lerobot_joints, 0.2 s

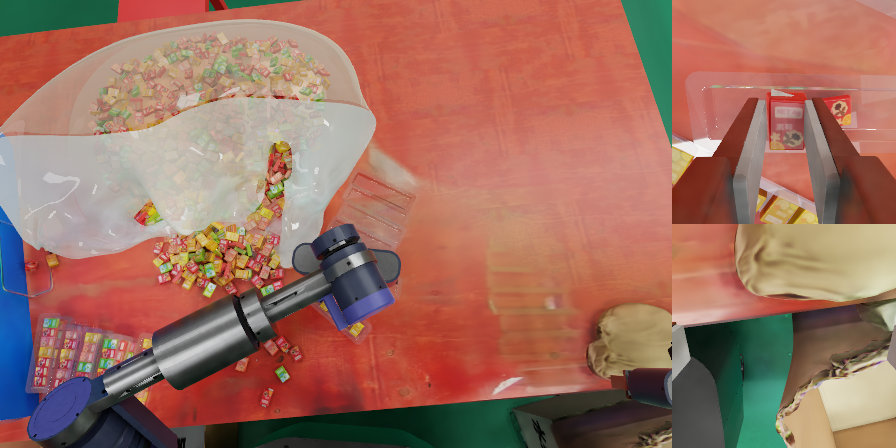R joints 117 -69 -68 -106 14 138 -4, 415 -468 107, 2 0 -100, 2 -100 0, 90. L joints 22 103 -28 -37 -50 86 -57, 564 -9 39, 5 -4 -100, -6 -100 3, 16. Camera 416 -41 853, 29 8 -95, 6 -100 -7
{"right_j1.pos": 117.4, "right_j2.pos": -69.0, "right_j3.pos": -68.2, "right_j4.pos": -106.3, "right_j5.pos": 14.0, "right_j6.pos": 138.2, "right_j7.pos": -4.2, "right_grip.pos": 100, "left_j1.pos": 21.9, "left_j2.pos": 103.4, "left_j3.pos": -28.4, "left_j4.pos": -36.8, "left_j5.pos": -50.4, "left_j6.pos": 86.3, "left_j7.pos": -56.6, "left_grip.pos": 18}

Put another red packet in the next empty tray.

{"right_j1.pos": 117.1, "right_j2.pos": -69.2, "right_j3.pos": -68.3, "right_j4.pos": -106.4, "right_j5.pos": 14.0, "right_j6.pos": 138.0, "right_j7.pos": -4.2, "right_grip.pos": 100, "left_j1.pos": 21.9, "left_j2.pos": 103.4, "left_j3.pos": -28.4, "left_j4.pos": -36.8, "left_j5.pos": -50.4, "left_j6.pos": 86.3, "left_j7.pos": -56.6, "left_grip.pos": 13}
